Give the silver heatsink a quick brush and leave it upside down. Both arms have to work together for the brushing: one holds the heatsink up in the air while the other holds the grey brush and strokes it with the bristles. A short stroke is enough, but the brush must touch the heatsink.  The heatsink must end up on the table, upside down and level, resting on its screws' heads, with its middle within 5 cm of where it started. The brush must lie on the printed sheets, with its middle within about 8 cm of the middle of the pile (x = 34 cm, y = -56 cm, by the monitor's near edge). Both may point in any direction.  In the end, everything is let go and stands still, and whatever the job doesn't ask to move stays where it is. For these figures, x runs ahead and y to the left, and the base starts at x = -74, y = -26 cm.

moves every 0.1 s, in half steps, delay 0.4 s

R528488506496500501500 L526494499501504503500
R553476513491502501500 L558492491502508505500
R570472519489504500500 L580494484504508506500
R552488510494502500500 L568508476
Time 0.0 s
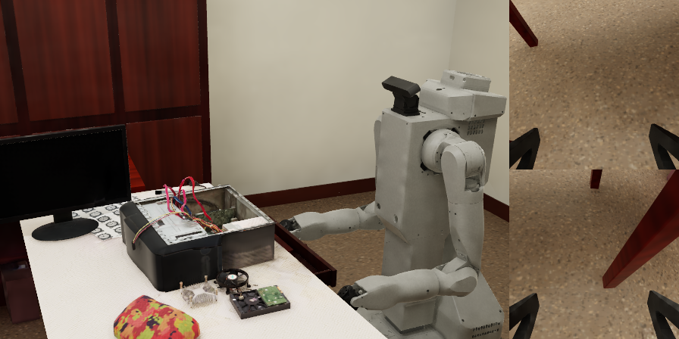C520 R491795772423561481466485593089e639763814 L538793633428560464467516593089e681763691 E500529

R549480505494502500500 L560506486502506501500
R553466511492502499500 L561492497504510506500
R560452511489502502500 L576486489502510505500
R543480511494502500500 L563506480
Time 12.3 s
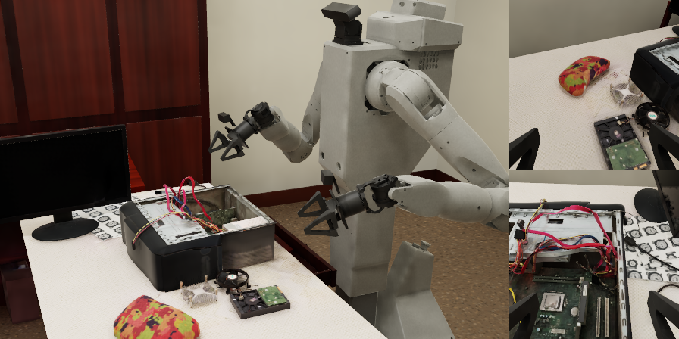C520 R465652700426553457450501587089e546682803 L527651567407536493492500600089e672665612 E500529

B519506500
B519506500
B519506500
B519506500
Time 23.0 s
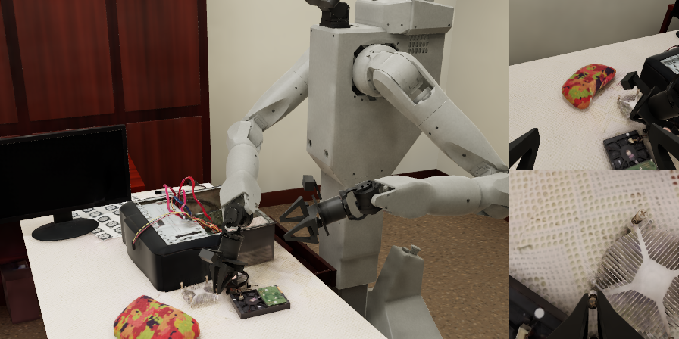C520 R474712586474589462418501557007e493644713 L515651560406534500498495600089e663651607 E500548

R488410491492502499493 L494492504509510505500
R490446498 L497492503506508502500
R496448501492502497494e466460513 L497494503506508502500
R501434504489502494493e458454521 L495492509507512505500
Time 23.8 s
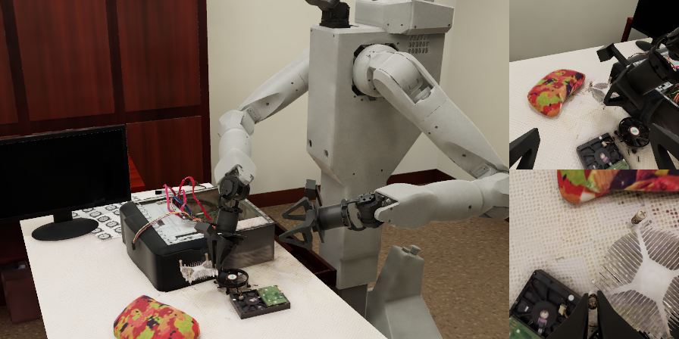C520 R475690584479588457419510558007e485635715 L515651563406527521516483597089e661650602 E500548

R510452525482506485494e467472550 L479484529511516506500
R490444528481506489494 L471478532511514506500
R488432528475510487494 L463476548514518507500
R503450520481506487494 L470480542511516506500
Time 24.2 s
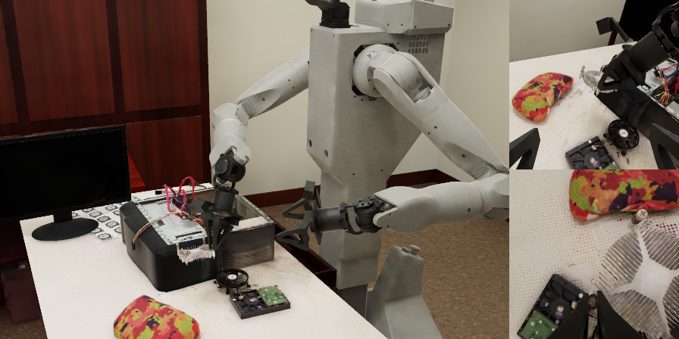C520 R474676584483583447423522560007e480631721 L513651567408523531526476594089e659650600 E500548

R504460525481506487494 L470478536508514507500
R509452529475508482494e493504559 L464474542512518509500
R516458521480504484494e494500547 L471480540511516506500
R495458530483506488494 L470476536511514506500e462516493
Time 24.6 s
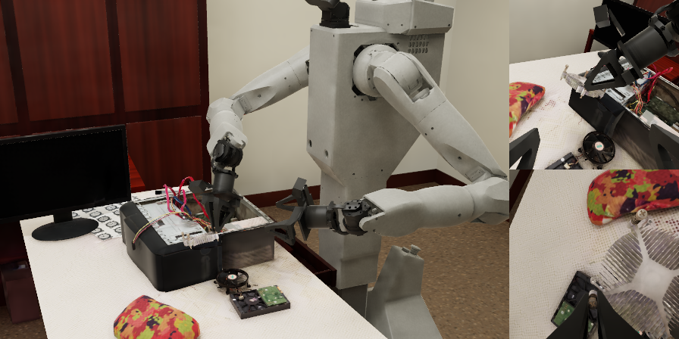C520 R473665590487577437428537559007e476630732 L507649576411516543537470588089e654652597 E500548

R490444535476510485494 L465472545512518507500e454518492
R505454527479506486494 L469478540511514506500
R500468536482506485494 L470474536510514508500
R497462544477508481494 L467474545514518509500
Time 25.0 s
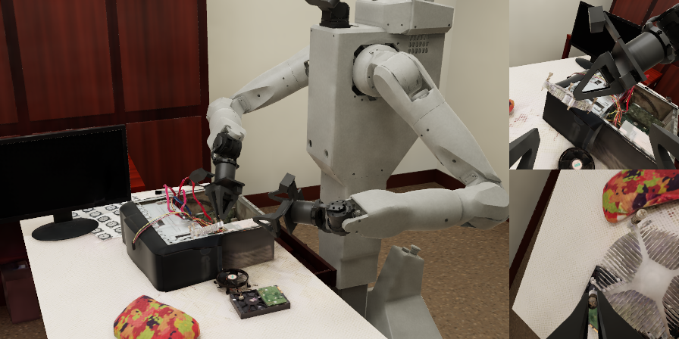C520 R474659594492569428436551557007e475632742 L502646583416510553547466581089e648654595 E500548

R505462534479506486494e523532549 L471482540511514506500
R493470542481508487494e531538554 L470474536511514506500
R494462551476508483494 L465472543512518507500
R507472541482504485494 L469480538511514506500
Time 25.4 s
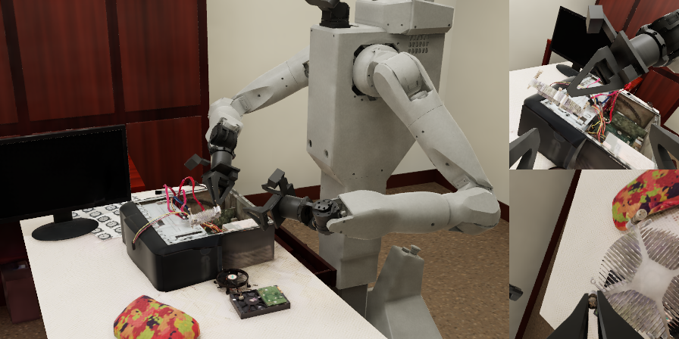C520 R476649600497556418445568549007e477636752 L496644594423501563558461571089e640657593 E500548

R493482549484506486494e536532553 L471474532510512508500
R484468556476508483494e547540559 L468474542512516509500
R495464549476506485494 L471482540511516506500
R499486557483506483494 L470474536512514507500
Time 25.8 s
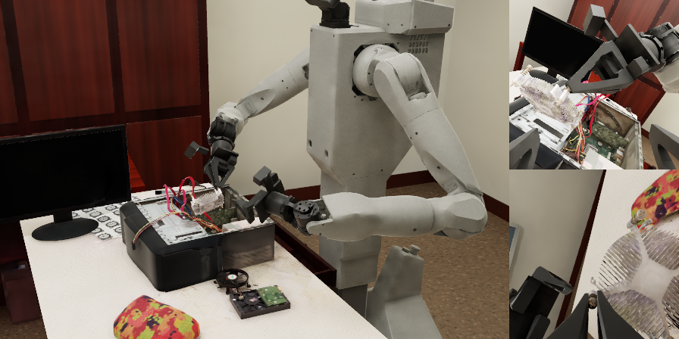C520 R475644609497546411455579542007e482642763 L490641603430493571567458562089e631660593 E500548

R493482561479506482494 L467472539512516507500
R490468552479506486494e551532546 L469478540511514506500
R484472556481508487494e560538541 L468478546510512508500e448520520
R492470559476508483494 L467480550511512506500
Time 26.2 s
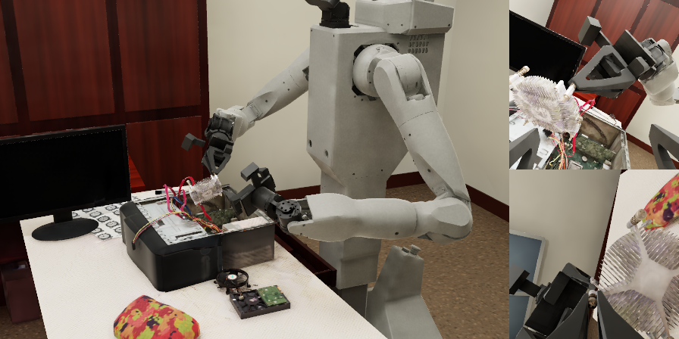C520 R472639619497534406465588533007e490647774 L485638610438485577574456551089e622663593 E500548

R510482550479502482494 L472488547509510503500
R497484556483504483494e558526540 L475492553505506504500
R486470563478508484494e569534533 L474496554
R491464554476508485494e567534526 L478498549502502501500
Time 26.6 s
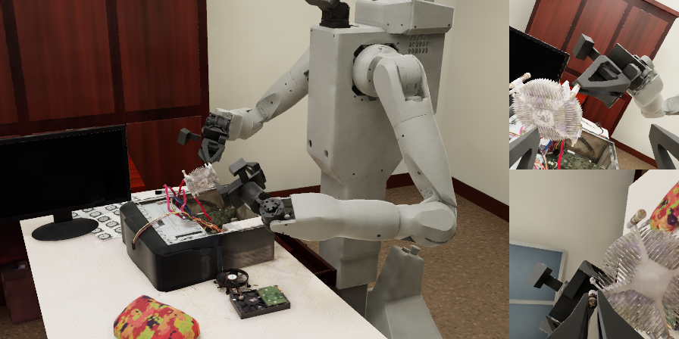C520 R468630630494517402476595518007e498652784 L479636620447477581580456540089e614666595 E500548

R503472556475504480494e568530529 L482496551
R502478560476504479494 L479498552
R499478549480504484494 L484496543
R496480547483504488494e560524511 L489494536
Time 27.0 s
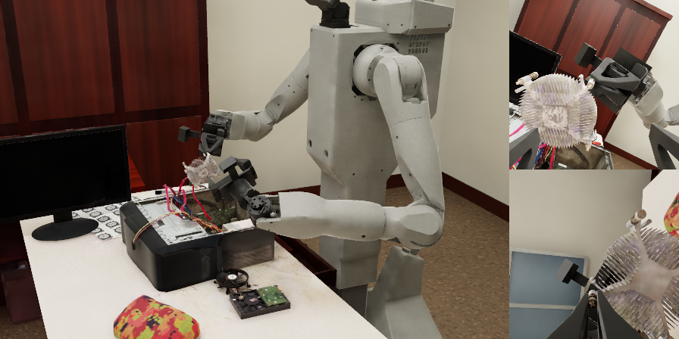C520 R465626641490506401485599508007e508657792 L474637631449474582582455536089e607670600 E500548

R489474549483506489494e566532498 L490496528
R494476545481506487494e567534492 L489496524
R509492522489500490494 L495494515
R509496510495498496494 L493494519
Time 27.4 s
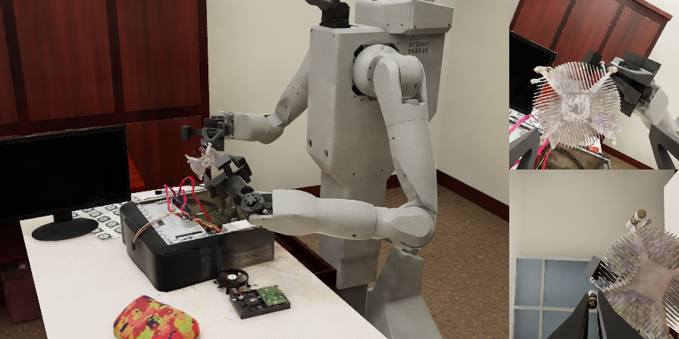C520 R463623652487495401497600496007e520661796 L471638640450474582582455535089e604672605 E500548

R500490511e529520479 L492496523
R495484513e534526470 L493496525
R503488503494500498494 L496494516
R512498496 L497494509
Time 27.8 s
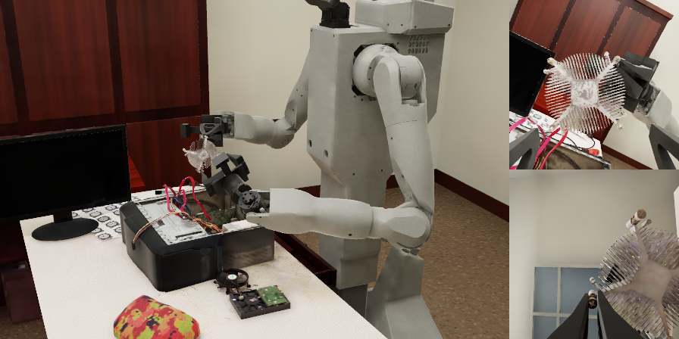C520 R463623658484489402503599489007e529666796 L469638643449474582582455536089e603673607 E500548

R505494504e524516475 L494494511
R502490507e530522468 L493494514
R501486504494500500494 L494496517
R506492502 L495496515
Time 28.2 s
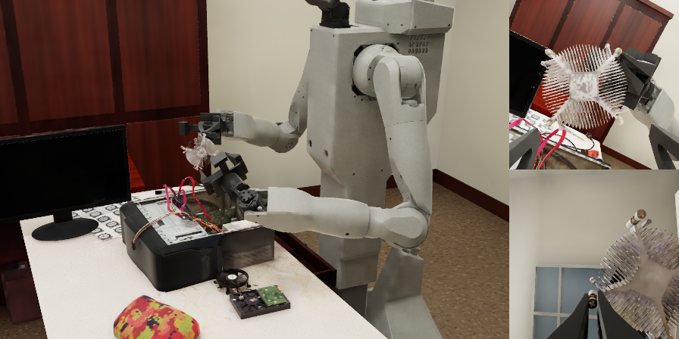C520 R462622660484489402503599488007e532669792 L468639646450474582582455536089e602674608 E500548

R504492501e514508484 L497496508
R500490500e512508483 L499494504
R501488498 L500494500
R503492499 L500494500
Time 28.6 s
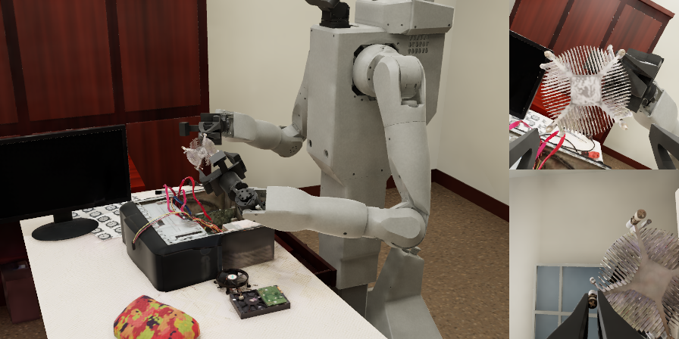C520 R462622661485488402503599488007e536671789 L467639649450474582582455536089e601674609 E500548

R503492499 L500494500
R503492499 L500494500
R502494501 L500494500
R502494501 L500496500
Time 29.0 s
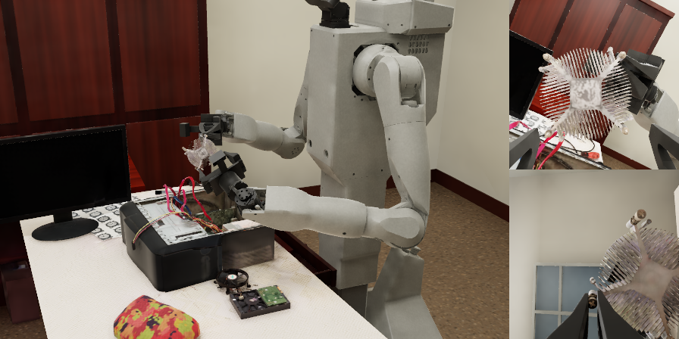C520 R461622661485488402503599488007e537672788 L467639650450474582582455536089e601674610 E500548

R501494498
R501496498
R500496500
R500496500
hold
L497500503
L496504505
L495506507497500501500
L495508509
L495508507
L495506507
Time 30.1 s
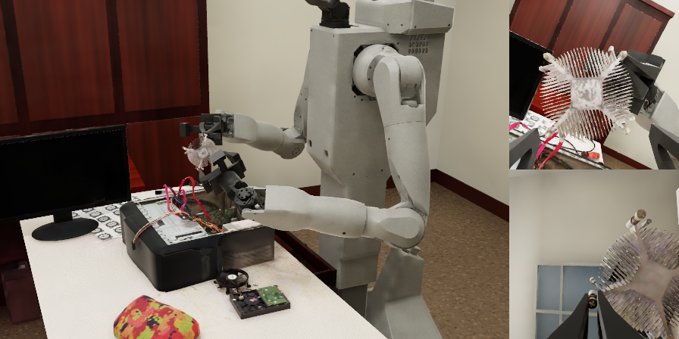C520 R462621661485488402503599487007e537672788 L467638650450474582582456536089e600674610 E500548

L495506509
L494508511
L494504511
L493504512
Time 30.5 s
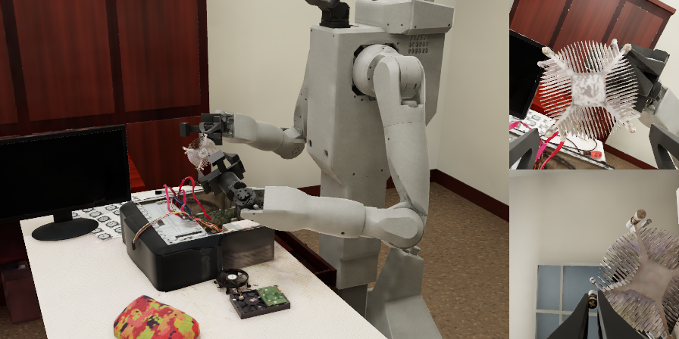C520 R462621661485488402503599487007e537672788 L466640652450474583582457537089e600675610 E500548

L494500511
L494500511
L493500512
L494502511
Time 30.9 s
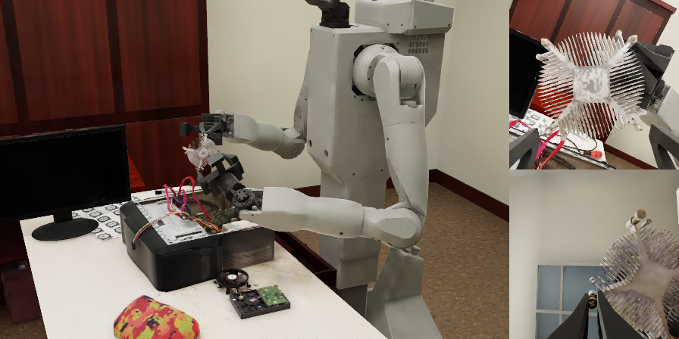C520 R462621661485488402503599487007e537672788 L465642654450474583582457536089e599675612 E500548

L495502513
L493502512
L494500511
L496498505
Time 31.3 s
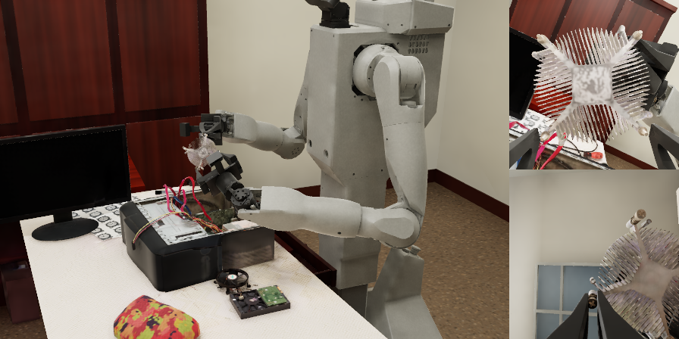C520 R462621661485488402503599487007e537672788 L464642656450474583583457536089e598675613 E500548

hold
hold
hold
L500498500499500497481
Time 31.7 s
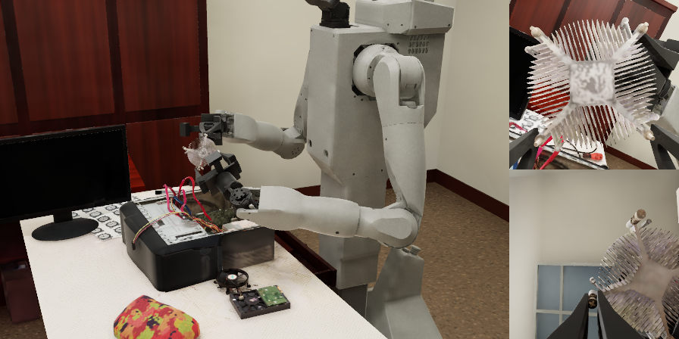C520 R462621661485488402503599487007e537672788 L464642658450474583583457536089e597676614 E500548

L499498502498500499481
L500498500500500500488
L500498500500500500489
L500498500498500499489
hold
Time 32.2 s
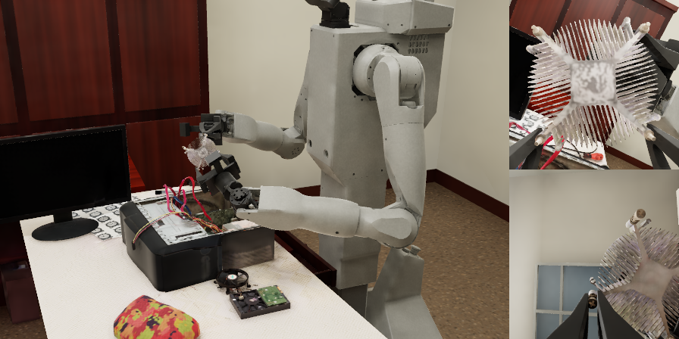C520 R462621661485488402503599487007e537672788 L463642658450474583582456536082e597676614 E500548

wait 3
R500498500500500500525
R500498500500500500525
R500498500500500500519
L503488499
L504488501
L502490501
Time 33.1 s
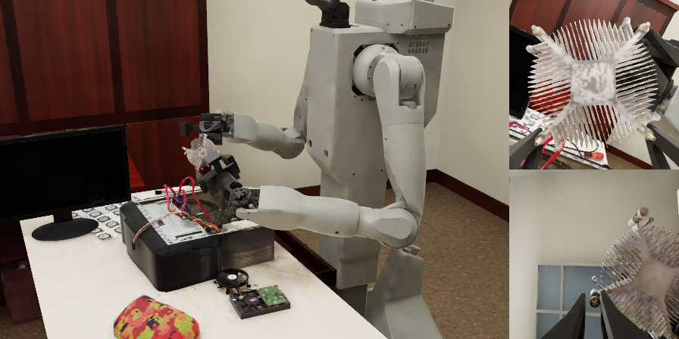C520 R462621661485487402502599486028e537672787 L463644658449477583581456538082e597676614 E500548

L502492501
R495504515 L502494501
R489504530 L502494501
R483506541e521500507
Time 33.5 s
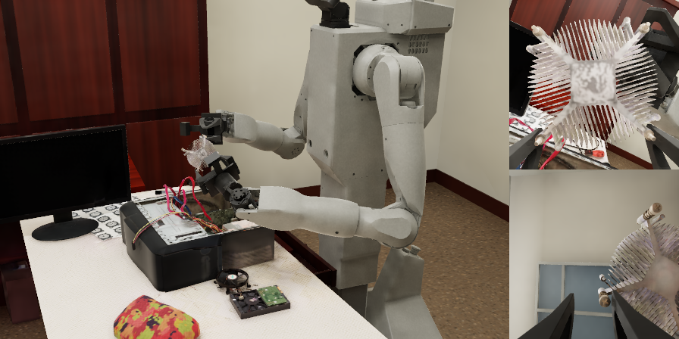C520 R462621661485487402502599486030e538672788 L463644658449476583582456537082e597676614 E500548

R484512545e534510493
R484514543
R490512533
R487512542
R482512557
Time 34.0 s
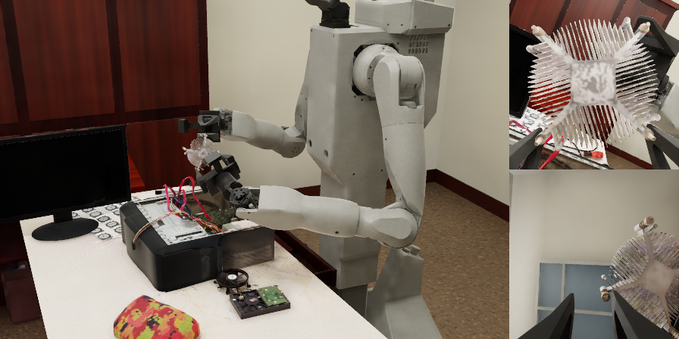C520 R458620669485486402501599486030e541673787 L463643659450476583582456537082e597676614 E500548

R482508544
R482506549511502500500e491430584 L500492500
R485508558514502503500e484430603
R481518576519502505500e483426617
